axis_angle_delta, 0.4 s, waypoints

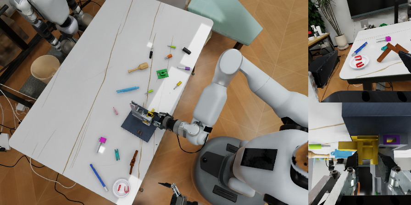R 584 -32 42, 85 -9 -52, 10 99 -1, 32. L 399 313 139, 100 9 -3, 8 -97 -24, 102. Camera 450 205 1100, 13 -28 -95, -91 -41 0

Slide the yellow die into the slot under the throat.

right position: -0.1 0.4 0.0; rotation: 0.59 -0.11 0.80 0.4; gripper: 0.0
